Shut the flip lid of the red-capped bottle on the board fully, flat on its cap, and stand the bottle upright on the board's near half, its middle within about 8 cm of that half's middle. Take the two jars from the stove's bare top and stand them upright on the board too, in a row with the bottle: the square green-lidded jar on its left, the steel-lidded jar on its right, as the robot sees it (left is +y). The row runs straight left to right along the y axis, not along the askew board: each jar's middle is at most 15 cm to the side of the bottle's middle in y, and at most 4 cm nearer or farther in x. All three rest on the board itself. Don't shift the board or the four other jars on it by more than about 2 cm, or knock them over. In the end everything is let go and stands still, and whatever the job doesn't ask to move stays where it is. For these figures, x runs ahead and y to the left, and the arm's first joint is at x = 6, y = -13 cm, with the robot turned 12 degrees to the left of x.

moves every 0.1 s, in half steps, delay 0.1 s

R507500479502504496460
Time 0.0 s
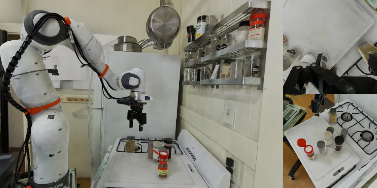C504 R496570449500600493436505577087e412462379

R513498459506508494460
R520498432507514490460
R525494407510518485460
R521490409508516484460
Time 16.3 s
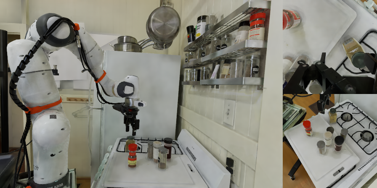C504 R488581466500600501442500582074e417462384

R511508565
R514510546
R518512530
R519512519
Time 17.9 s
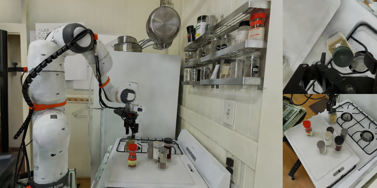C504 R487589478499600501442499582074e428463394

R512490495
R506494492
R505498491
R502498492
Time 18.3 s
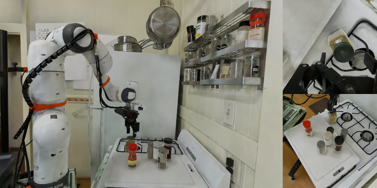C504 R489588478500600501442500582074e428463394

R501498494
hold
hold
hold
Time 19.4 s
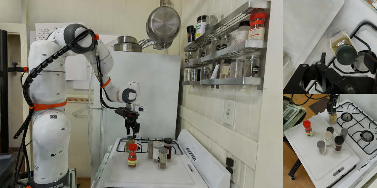C504 R489590477499600499442501581074e429463394

R499530511
R499526511
R497522510
R497518510
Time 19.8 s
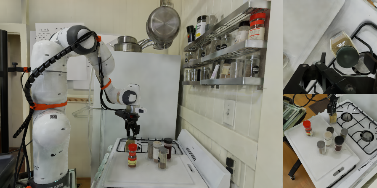C504 R489593477499600499442501581074e430464396

R497514510
R498512508
R498512508504500497492
R498512508504500497492
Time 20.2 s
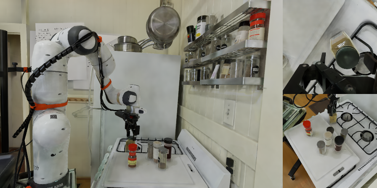C504 R489593477499600499442500581072e431464396

R497512505503500499486
R496510503501500498492
R498506499501500498460
R500502500500500500460
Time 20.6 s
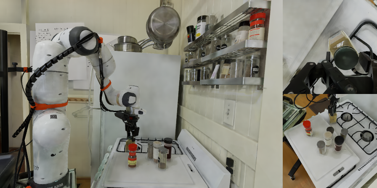C504 R489595478500600500442500581055e432464397

R498500499500500500460
R499500497500500500460
R499500497500500500460
hold
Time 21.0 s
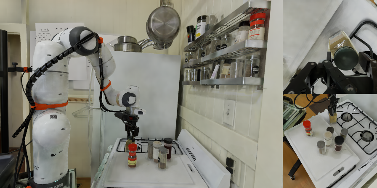C504 R489595478500600500442500581055e431464396

R499476497
R498452499
R500414491
R499378484
R500378457
R501392435501494503490
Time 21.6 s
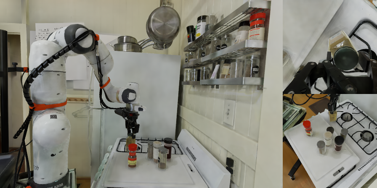C504 R489585477501600499443501582055e426463392

R499420425503492504490
R497450412503490504490
R494472404503488504490
R492482408503488504490
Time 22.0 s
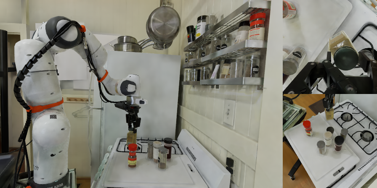C504 R491578466502600499441502581055e418462385

R491494409503488504490
R492498417504488505490
R491502427505488503490
R494500443505490503490
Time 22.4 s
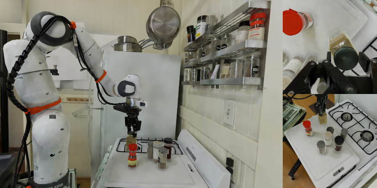C504 R491580453501600497438503578055e413462380

R495506466506492501490
R498508483508494502490
R499510493509494500490
R499508497508494502490
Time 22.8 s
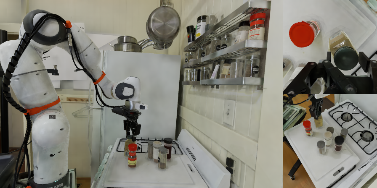C504 R490583448500600497437503578055e411462378

R500508500506494501490
R502506501506496501490
R505508503506496501490
R505508503506496501490
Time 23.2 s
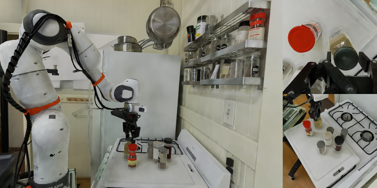C504 R490586446501600497437503577055e411462378

R504506505506496501490
R504506505505496503490
R503506504505496503490
R503506504505496503490
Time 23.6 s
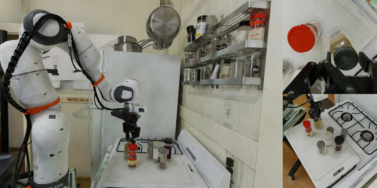C504 R490586447502600498437503577055e411462378

R503506504505496503490
R503506504505496503490
R503506504505496503490
R503506504505496503490
R502502501505496503519
R500500500505496503519
R500498500505496503519
R499496502505496503513
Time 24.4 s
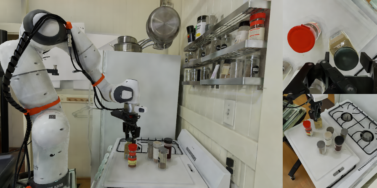C504 R490586446501600498437503577071e411462378

R503472504505496503500
R505448507505496503500
R523438528505490503500
R539432546504484505500
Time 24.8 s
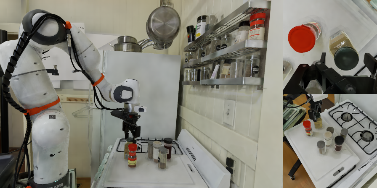C504 R491584447502600498437503577074e411462378

R541444547503482506500
R551470554501480507500
R560496561501478507500
R561510560498478508500
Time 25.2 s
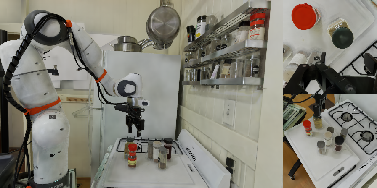C504 R496577454503600501431502573074e415462381

R575520560498476508500
R586524559499476506500
R586522555500476504500
R595522548501476503500
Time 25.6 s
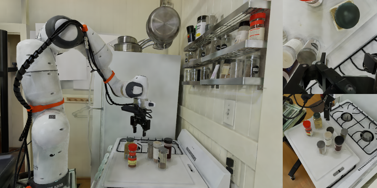C504 R505580461501600500425501566074e425462388

R599522543501476503500
R594518536501478503500
R594522532501478503500
R590524527499478502500
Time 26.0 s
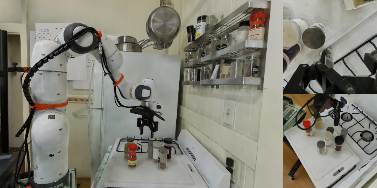C504 R516584466501600500420501559074e436464394

R582524525499480502500
R574520523499482502500
R558522519501486503500
R544522514502488501500
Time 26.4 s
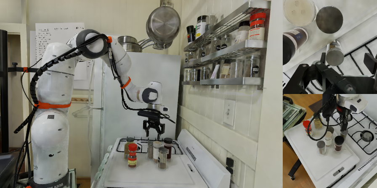C504 R525588468500600500416501554074e444467398

R533522511502490501500
R528520508500490500500
R524516506500490500500
R524514506500492500500
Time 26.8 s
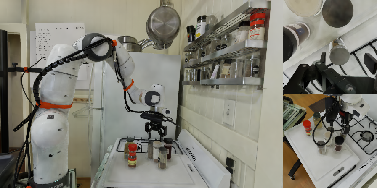C504 R527592469500600500415500553074e448469400

R524514506500492500500
R524512506502492501500
R521508507502492501500
R520504506502494501500
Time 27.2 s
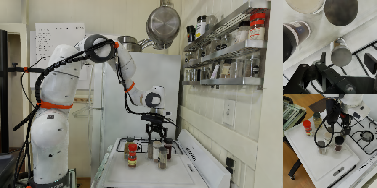C504 R528594469500600499415500552074e449470401

R518500505500494500500
R518498505500494500500
R516496504500494500500
R516496504502494501500
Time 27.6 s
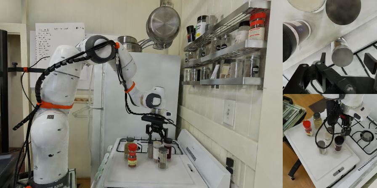C504 R529594469500600500414500551074e450470402

R512498502
R508500502
hold
hold
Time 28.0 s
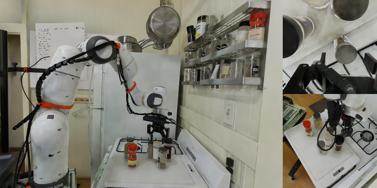C504 R531594470501600500413500549074e451471402

R495498502
R494498499
R494498499
R494498499
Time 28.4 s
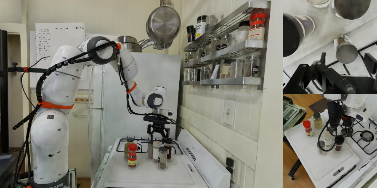C504 R531594470500600500413500549074e451471402

R496496500
R497496501
R498496499
hold
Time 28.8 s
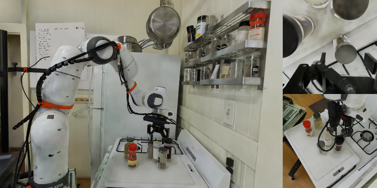C504 R531594470499600500413499550074e451471402

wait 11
R496514503
R496522507
R498526508
R499530511
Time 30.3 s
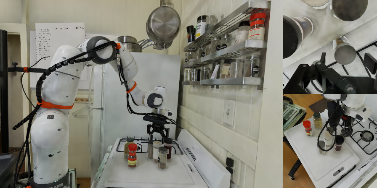C504 R530594469499600500413499549074e451471402

R502532513
R504534514
R509534514
R509532514
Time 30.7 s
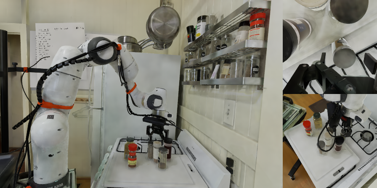C504 R529597469498600499413499549074e452471403

R509528514
R509522514
R507518513
R507516513
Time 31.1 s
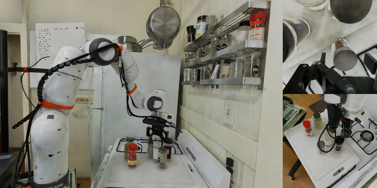C504 R529599470498600499413498549074e453472403

R508516511501500494492
R506516510500500496492
R503514506499500497486
R504508502499502497492
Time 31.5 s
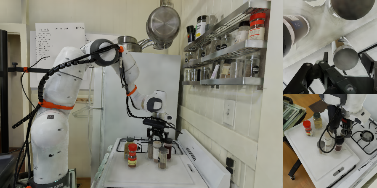C504 R530601471499600501413499549065e454473404

R504502500499502497460
R503500499498502499460
R501498498498502499460
R501498498498502499460
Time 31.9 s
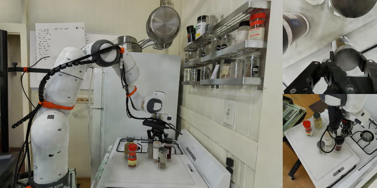C504 R530601471500600500413500549045e454473404

R501498498498500499460
R501498498500500500460
hold
hold
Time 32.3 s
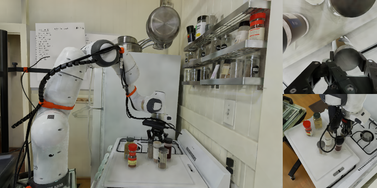C504 R530601471500600500413500550045e454473404

hold
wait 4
R497476501
R497454501
R497414501
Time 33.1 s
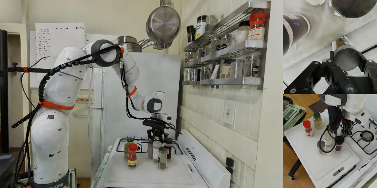C504 R531600471501600500413500550045e453472404

R496380500
R494356499
R490348497
R483354480
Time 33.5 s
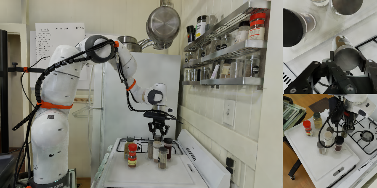C504 R532583471502600499414502550045e447469400

R478364464
R472386433
R469404409
R467426396
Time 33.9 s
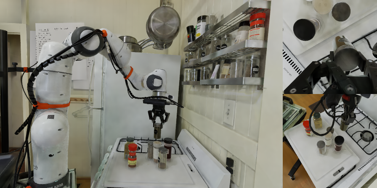C504 R530564465502600499414502551045e438465394

R463442394
R462456405
R457468410
R453476409
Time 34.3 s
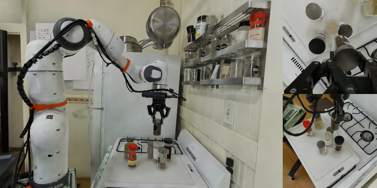C504 R527557451501600499414502551045e429462386

R454482412
R450492410
R448502409
R447508416
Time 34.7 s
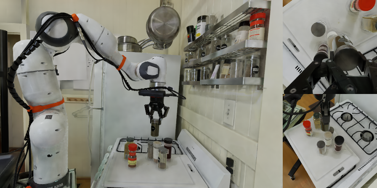C504 R522555438501600499414501551045e420462381

R446522417
R446532422
R451536426
R453544430
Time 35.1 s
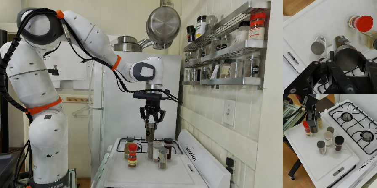C504 R515560427498600499414499551045e412462376

R455548431503496495490
R458548435503496495490
R460554434501496494490
R463558433501496494490
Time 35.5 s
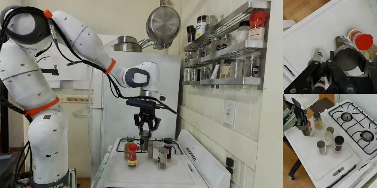C504 R508568419497600500414498551045e406463372

R466556437501496494490
R474562443501496494490
R480562453499496493490
R485560460499496493490
